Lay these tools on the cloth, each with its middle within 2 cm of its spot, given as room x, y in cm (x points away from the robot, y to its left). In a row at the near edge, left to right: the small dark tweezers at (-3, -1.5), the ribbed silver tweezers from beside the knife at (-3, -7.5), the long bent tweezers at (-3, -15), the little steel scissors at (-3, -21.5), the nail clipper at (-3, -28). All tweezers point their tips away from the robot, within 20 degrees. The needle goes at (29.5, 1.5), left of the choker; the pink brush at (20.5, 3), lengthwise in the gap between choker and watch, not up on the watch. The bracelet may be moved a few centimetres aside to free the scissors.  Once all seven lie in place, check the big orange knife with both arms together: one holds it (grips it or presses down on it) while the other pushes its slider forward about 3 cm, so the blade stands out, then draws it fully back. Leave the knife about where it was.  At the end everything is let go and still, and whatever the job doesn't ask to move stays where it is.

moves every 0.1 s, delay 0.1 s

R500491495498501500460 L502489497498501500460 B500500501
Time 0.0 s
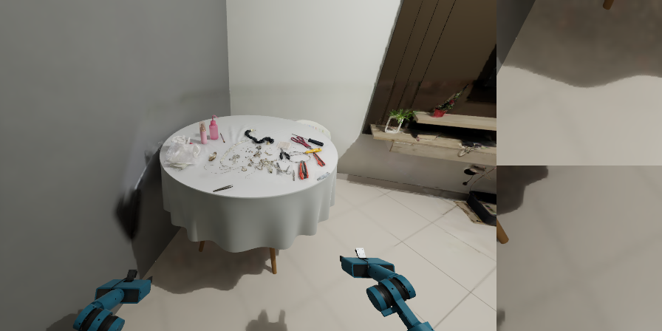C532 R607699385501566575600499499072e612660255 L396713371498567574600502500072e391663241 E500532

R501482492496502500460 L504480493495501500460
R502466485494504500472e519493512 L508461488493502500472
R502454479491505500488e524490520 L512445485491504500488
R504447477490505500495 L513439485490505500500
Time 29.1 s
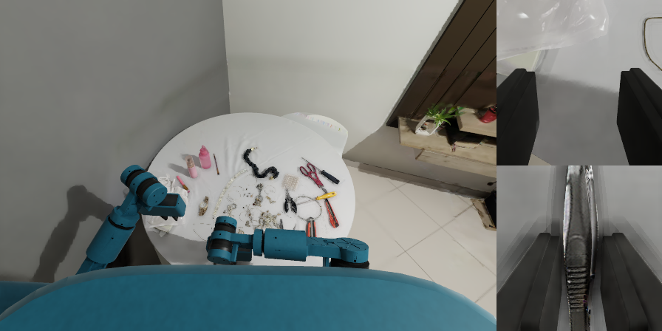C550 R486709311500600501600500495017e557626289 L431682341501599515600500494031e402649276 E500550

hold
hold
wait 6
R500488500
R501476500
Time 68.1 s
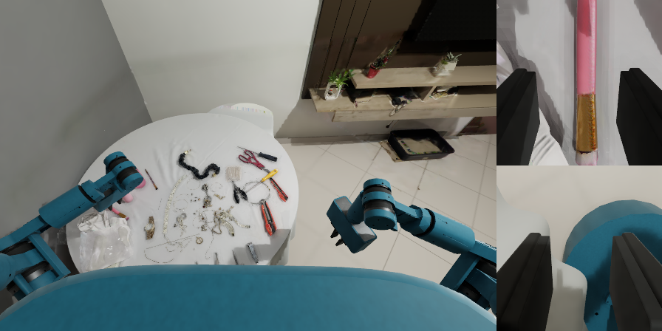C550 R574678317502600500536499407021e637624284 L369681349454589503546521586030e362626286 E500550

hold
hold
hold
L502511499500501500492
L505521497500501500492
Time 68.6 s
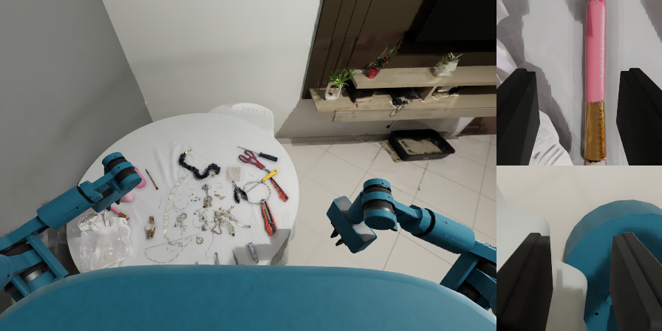C550 R574678316502600500536499407021e637624284 L368682349454589503547521586028e361626285 E500550

L505522496
L504520497500501500500
L502516498
L501513499
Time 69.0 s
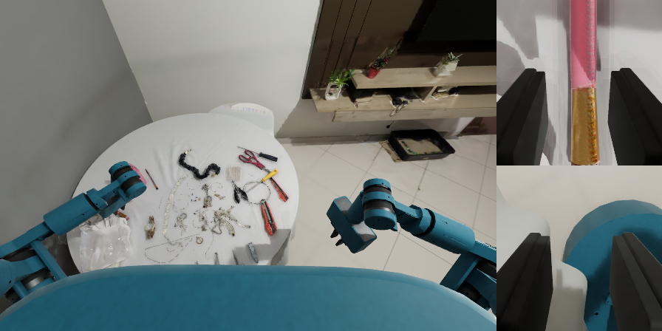C550 R574678316502600500536499407021e637624284 L370691348455589504548521585023e362628283 E500550

L501510499
L501510499
L500506500
hold
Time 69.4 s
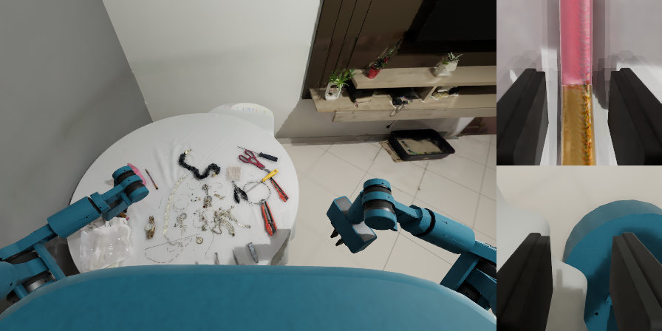C550 R574678316502600500536499407021e637624284 L371695347454589504548521585023e363629282 E500550

hold
hold
L500501500500500500486
L500501500500500500486
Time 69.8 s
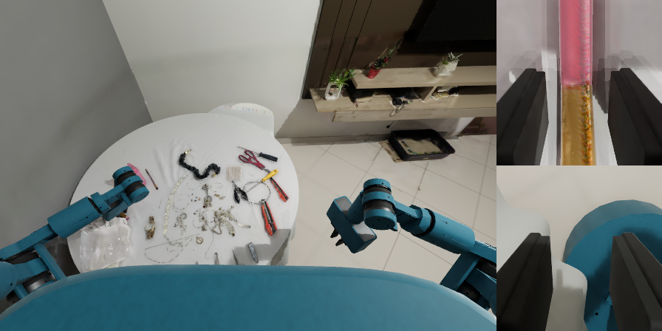C550 R574678316502600500536499407021e637624284 L371695347454589504548521585019e363629282 E500550

L503490500500500500494
L507480500
L513479502
L517480503
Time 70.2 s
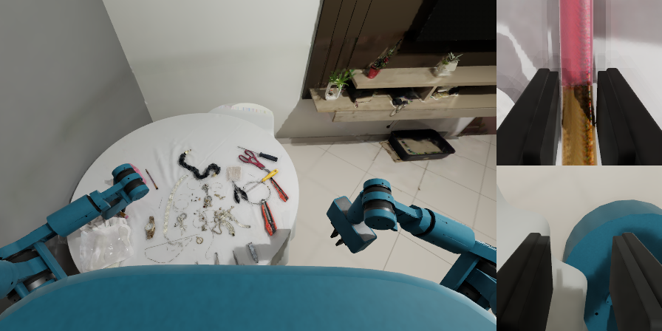C550 R574678316502600500536499407021e637624284 L372690347454589504548521585014e364629283 E500550

L510490502500500500505
L503498501
hold
hold
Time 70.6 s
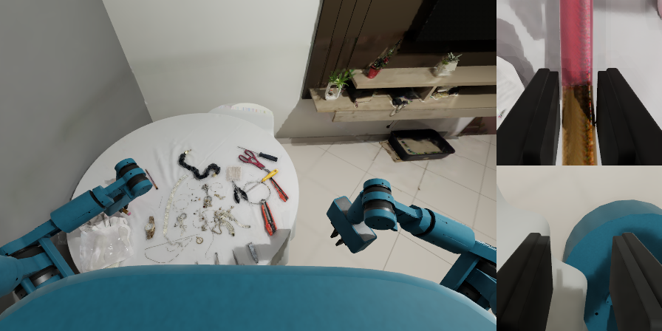C550 R574678316502600500536499407021e637624284 L376686348454589504548521585014e366629284 E500550

L507501497502505499500
L516501494503511498500
L530501487503520497500
L540501483505527496500
L545502480505530495500
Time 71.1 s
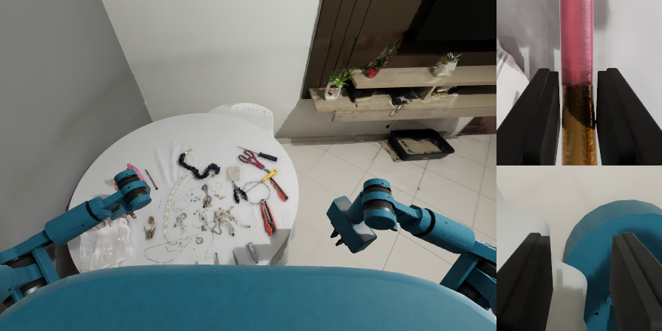C550 R574678316502600500536499407021e637624284 L386686344460590518567515573014e363631279 E500550

L546502478504531494500e492515468
L545503478503531493500e496516465
L546505477502530493500
L530516485502520496500
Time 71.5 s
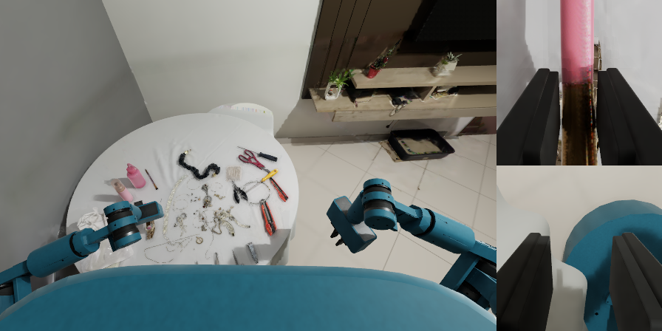C550 R574678316502600500536499407021e637624284 L406686336483591538594503535014e359636267 E500550

L515528492501510498500e505514472
L505524495500504499500e513516473
L501515496
L500507499499500500514
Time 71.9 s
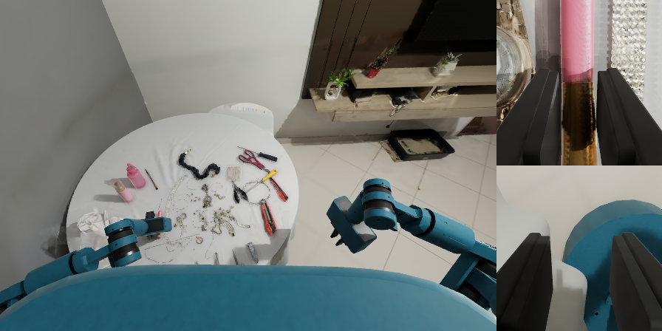C550 R574678317502600500536499407021e637624284 L413695332492591541598499520014e360640257 E500550

Le504503498
L500500500500500500496e504503497
L500499501500500500489
L500500500500500500495
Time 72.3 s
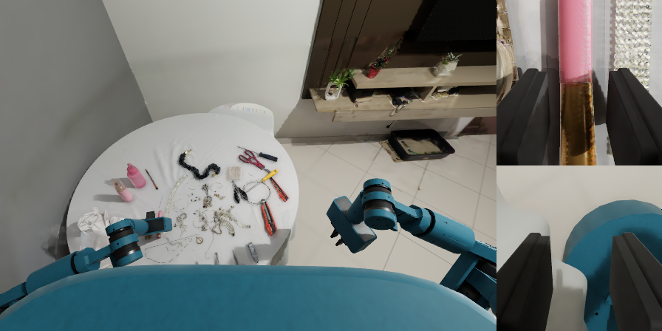C550 R574678316502600500536499407021e637624284 L413695332492591541598499520020e360641256 E500550

hold
hold
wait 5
R491501504499501502479 L501489498
R482501508499501504479 L502477496
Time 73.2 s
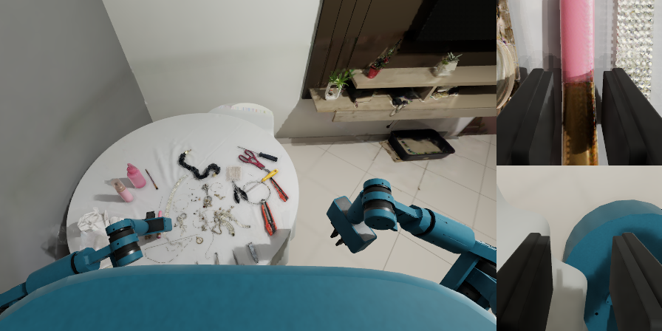C550 R574678317501600499536499407015e636624285 L413695332492591541598499521018e360640257 E500550

R466501514498501507491 L523476501504511501483
R453502520497502510500 L543477507508521501483e487480538
R446502523496503512500e464507511 L553486509510525500494e491484531
R446502522496503512500e463507510 L552493514511528501500
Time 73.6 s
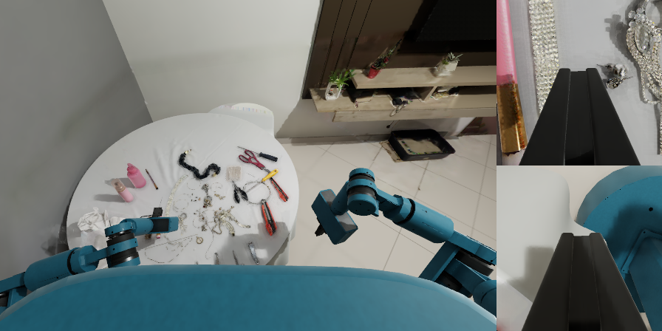C550 R558679324489599496532499405000e627625289 L425685334500587549600499501000e360637264 E500550

R445502521496502512500 L554497512510527499500
R446501523497502511500 L554497512510526497500e511508496
R447507519497503510500 L555496512509526496500e510506498
R449514514497502509500 L553497512508526496500
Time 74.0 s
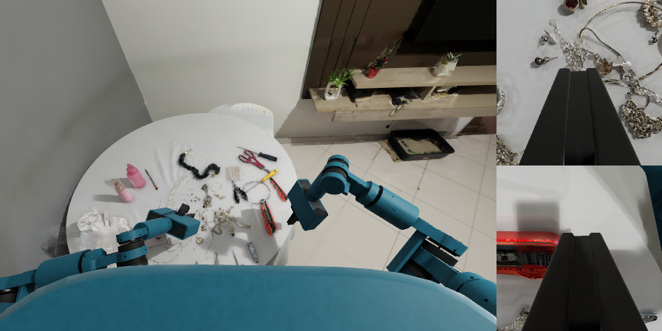C550 R534680334472596491529500404000e612626293 L449683339526578557591500458000e362637267 E500550

R465518505499501505500 L555496513509526494500
R482519497e483510491 L552496513509526494500e509498513
R492511496e490507493 L553497513507527493500e512497517
R497503498 L554496513506526492500
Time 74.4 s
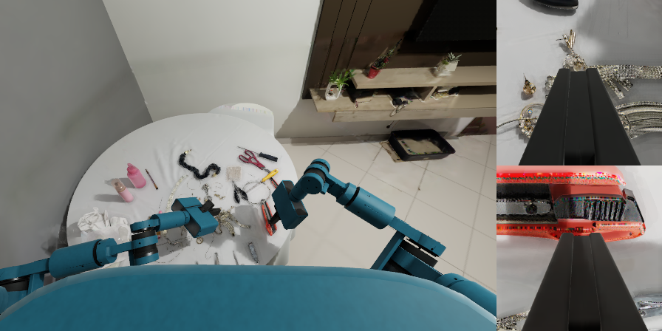C550 R521687335465593491527500404000e603627293 L474681344556567549566501425000e365635274 E500550

R500500500 L556497515505523492500
L557501517504521493500e534489536
L558508520502511496500e552502523
L560515522500502498500
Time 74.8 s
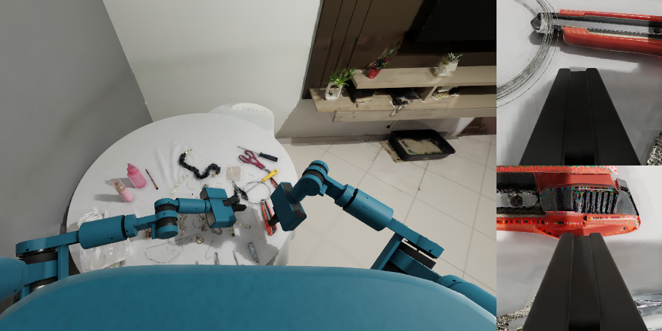C550 R521687335465593490527500404000e602628292 L498683350576557531538501407000e375631288 E500550

L547511515
L532509510
L515505505e522507495
L503501501e509508491
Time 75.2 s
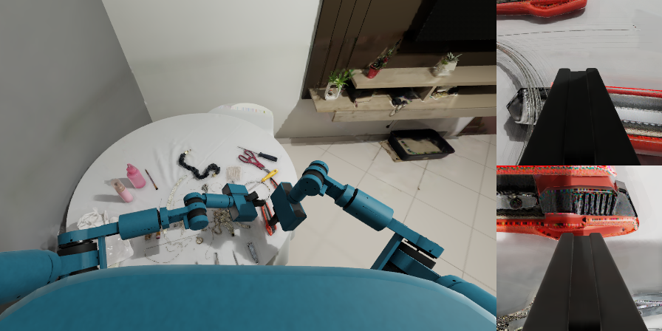C550 R521687335465593490527500404000e602628292 L514687357577556531537501407000e394631293 E500550

hold
hold
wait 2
R499505500 L503507501
R499510501 L507514502
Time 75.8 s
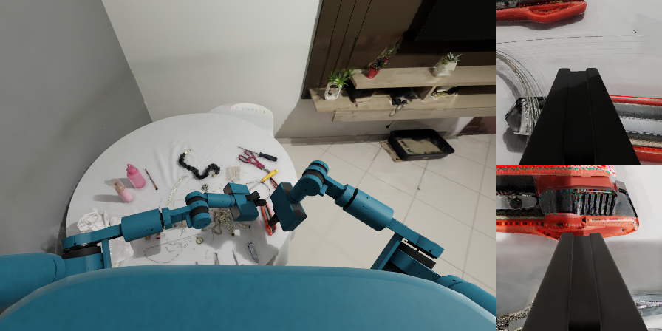C550 R521687335465593490527500404000e602628292 L515688357577556531537501407000e396633291 E500550

R499511501 L505513501
R499511501 L502509500e512510487
R500507501 L501504500e510510487
hold
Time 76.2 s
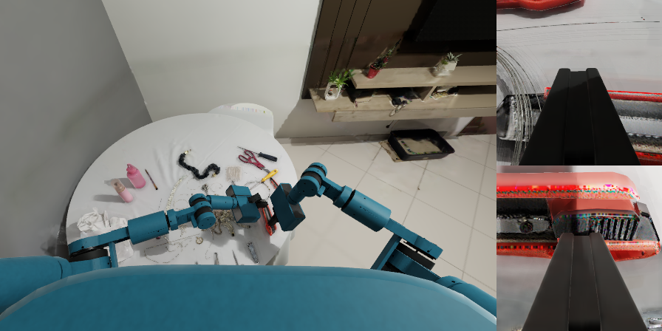C550 R521691336465593491527500404000e601629292 L517692357577556531536502407000e400635289 E500550

hold
hold
hold
L500501500
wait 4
L500502500
L500503500
L500503500
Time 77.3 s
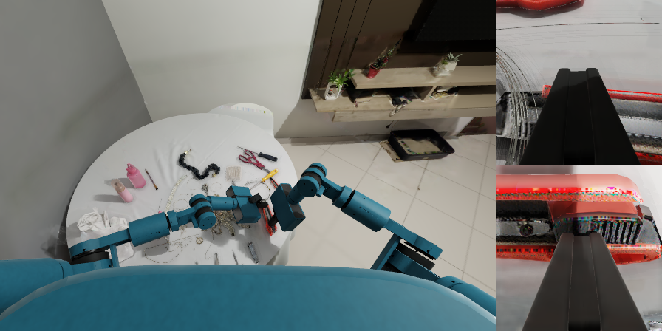C550 R521691336465593491527500404000e601629292 L517692357577556531537501407000e401636288 E500550

hold
L499502500
hold
L500502500
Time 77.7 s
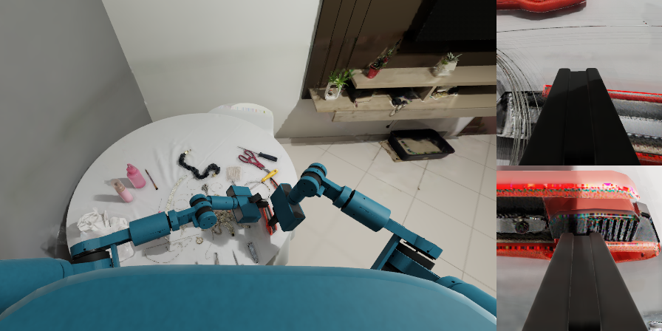C550 R521691336465593491527500404000e601629292 L517692358577555531537501407000e401635288 E500550

L500502500
hold
L500502500
L500503500
L500502500
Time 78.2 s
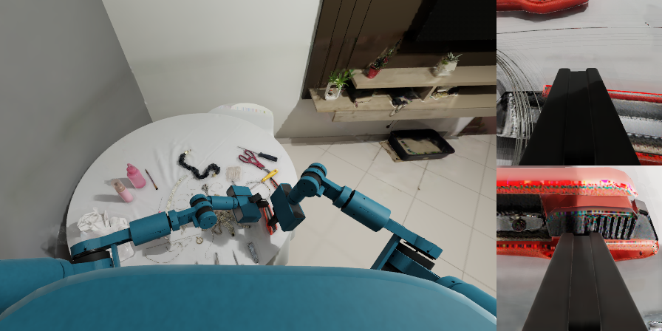C550 R521691336465593491527500404000e601629292 L518692358577555531537501407000e402635288 E500550

hold
L499502499
R500500499 L499502499
R500501498 L499502500
R501502498499500500500 L500502500
R501501497 L500502499
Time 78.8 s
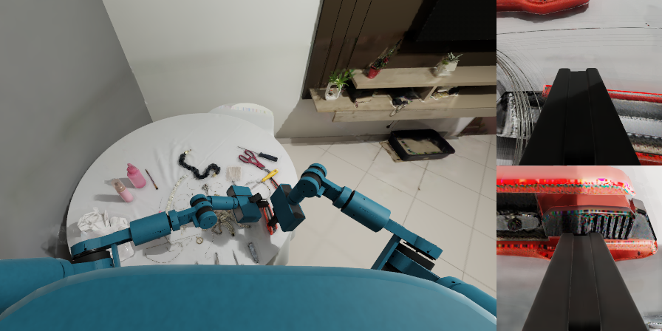C550 R521692336465593490527500404000e601629292 L518692358578555531537501407000e402635288 E500550

R500501499 L499502499
R500502500 L499502499
R500502500 L499502500
L499503500
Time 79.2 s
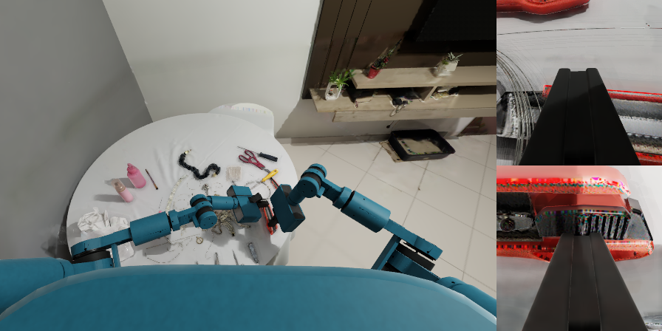C550 R521692336465593490527500404000e601629292 L518692358578555531537501407000e402635288 E500550

R500501499 L499503499
R500502499 L500502499
R500502500 L500502499
R500502500 L499502499
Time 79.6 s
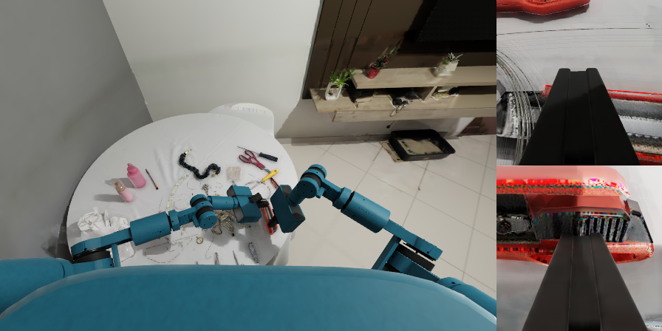C550 R521693335465593490527500404000e601629291 L518692358578555532537501407000e402635288 E500550

R500502500 L499502500
L499502500
R500500500 L499502499
L499502499
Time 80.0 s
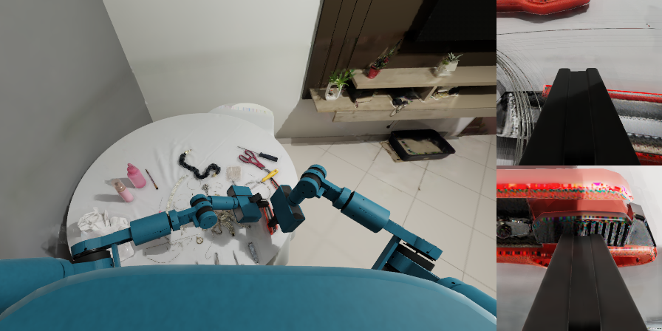C550 R521693336465593490527500404000e601629291 L518692358578555531537501407000e402635288 E500550

R501500500 L499502499
L499502500
R500502500 L499503500
R500504500 L499503499
R499503503 L499502499
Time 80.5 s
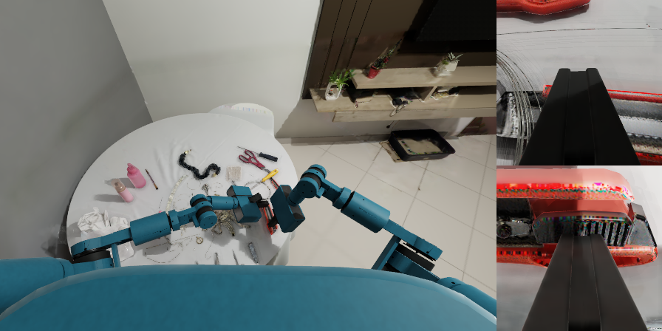C550 R521693336465593490527500404000e601629292 L518692358578554531537500407000e402635288 E500550

R499501505
R499501507 L500502499
R498502510
R497502511 L499501499
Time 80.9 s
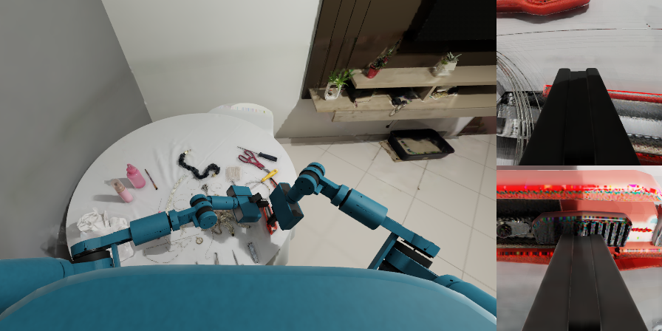C550 R520693339464593490527500404000e600628293 L518692358578555532537501407000e402635288 E500550

R497501511
R498501509 L500502499
R499501506 L500502500
R500501503 L499502500
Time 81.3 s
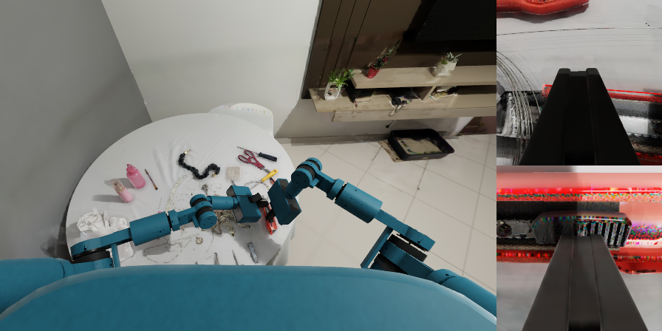C550 R518693343464593490527500404000e597626296 L518692358577555532537501407000e402635288 E500550

L499502499
L500502499
L500502499
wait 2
L499502500
hold
R501502496
R502502494 L500501499
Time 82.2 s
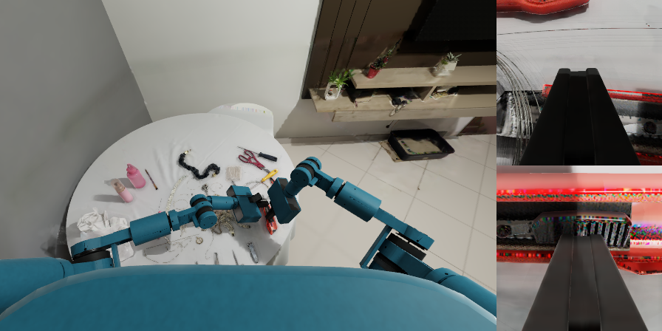C550 R518693344465593491527501404000e597625296 L518692358578555532537501407000e402635288 E500550

R503501492
R503501489
R503501488 L499502500
R504502488 L499502500
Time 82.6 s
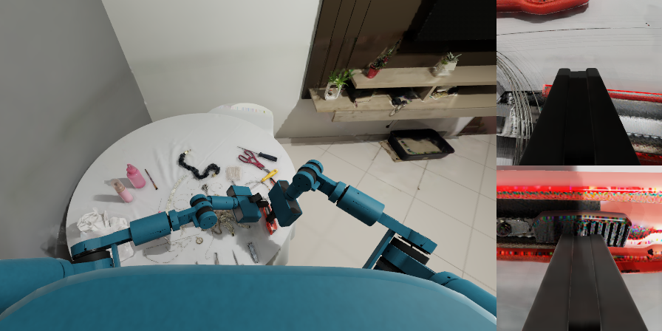C550 R519693341464593491528501404000e599627294 L518692358577555532537501407000e402635288 E500550

R504502489
R503501489
R502501490 L499502499
R502501493
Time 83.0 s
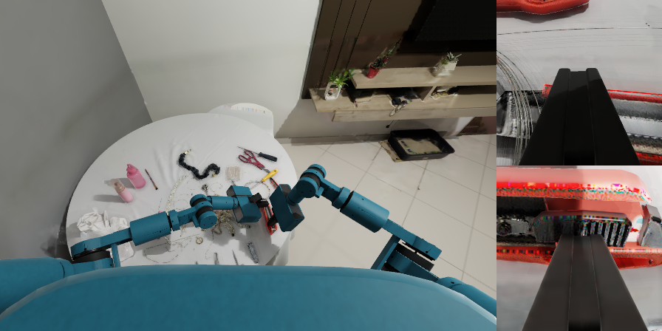C550 R520693337464593491528502404000e601629291 L518692358578555531537501407000e402635288 E500550

R502501496 L499502500
R501501498 L500502500
L500502499
R501502499 L500502499
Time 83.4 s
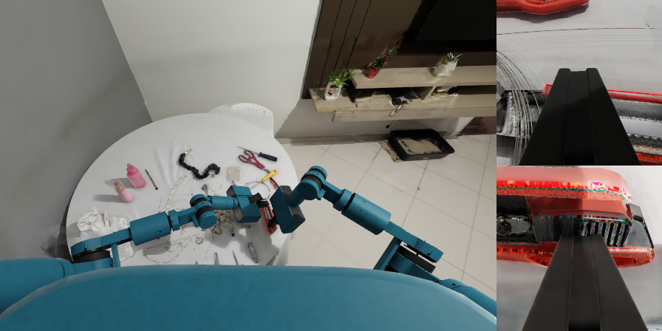C550 R520693335464593491528502404000e602630291 L518692358578555531537500407000e402635288 E500550

R501502499 L499502499
R501501499 L499502499
L499502500
L499502500
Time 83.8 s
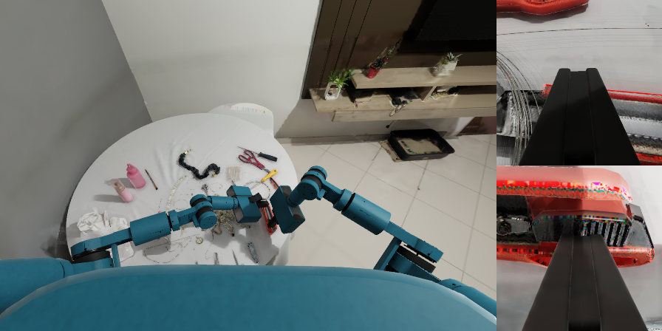C550 R520693335464593491528502404000e602630291 L518692358578555531537501407000e402635288 E500550

R500495499 L500496499
R500490499 L500491499
R508476501500500498540 L493477497500501502540
R516463503501500497540 L487463495499500504540e496509486
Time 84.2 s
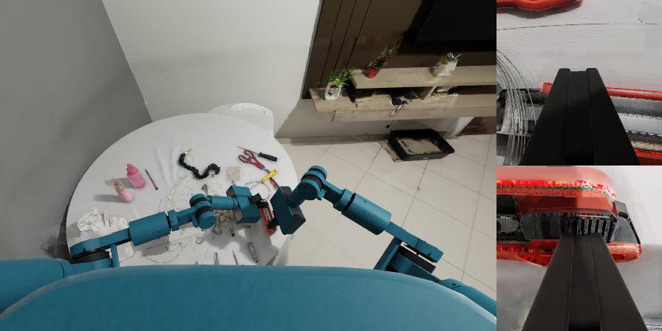C550 R521691333466593489528499404005e603629291 L517691356577557530536500407005e401636287 E500550

R533465509502500494535 L472463489498500507535e492511482
R548471512503500491519 L459467483496500510520
R539479511503500493500 L466477487497500508500
R526487507502500496500e509497502 L477485492498500505500e495503495
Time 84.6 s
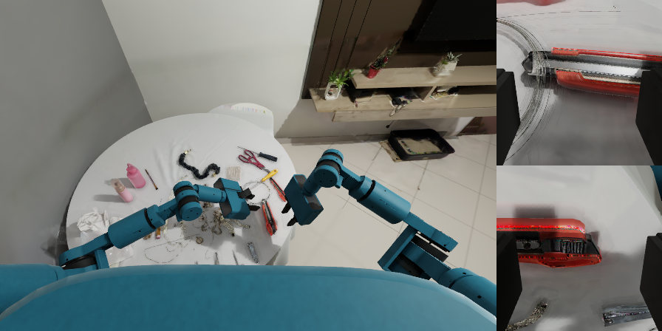C550 R536677337475597492528499404045e609624296 L504677351569567527536501407046e395638284 E500550

R513494503e502501499 L489494496499500503500e503505493
R503498501 L500497499
hold
hold
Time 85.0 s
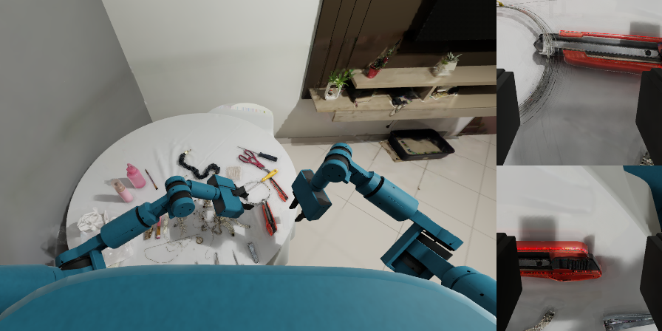C550 R541674338478597493527500404045e611624296 L499673350567570527536501407046e394638283 E500550

hold
hold
hold
hold
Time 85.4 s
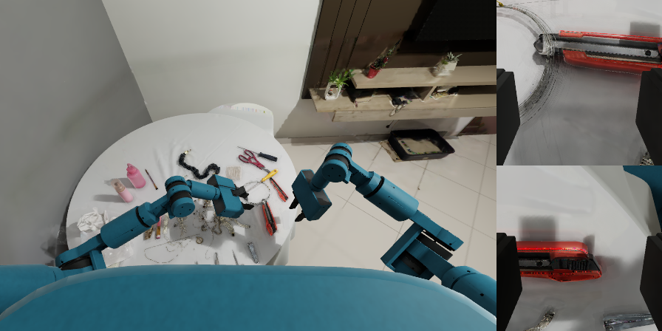C550 R541674338478597493527500404045e611624296 L499673350567570527536501407046e394638283 E500550

hold
hold
hold
hold
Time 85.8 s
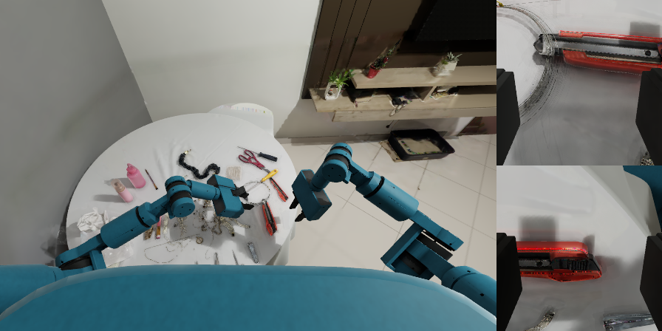C550 R541674338478597493527500404045e611624296 L499673350567570527536501407046e394638283 E500550

hold
hold
hold
hold
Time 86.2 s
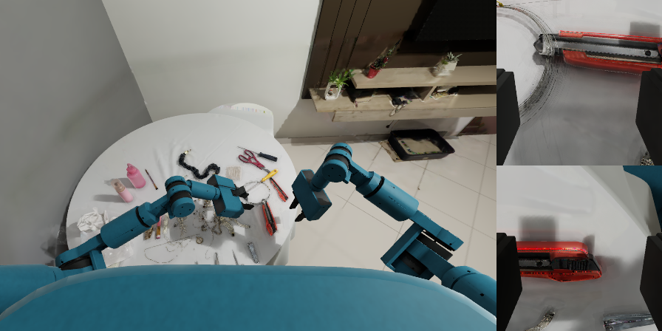C550 R541674338478597493527500404045e611624296 L499673350567570527536501407046e394638283 E500550

done
